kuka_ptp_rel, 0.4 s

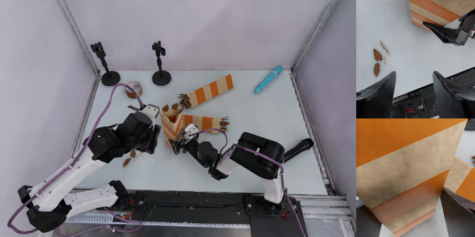R joints 61 112 35 76 17 1, 271 80 100, 72 69 -2, 69 -72 0, 73. L joints -47 55 67 -64 -17 -20, 173 171 241, 62 -25 -75, -37 -93 0, 50. Camera -184 21 963, 53 6 -85, 4 -100 -4

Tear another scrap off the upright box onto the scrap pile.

R: GRIP(66.9)
L: PTP_REL {A1 -20.90, A2 24.77, A3 27.50, A4 -16.52, A5 -19.98, A6 -8.20}
L: GRIP(49.9)
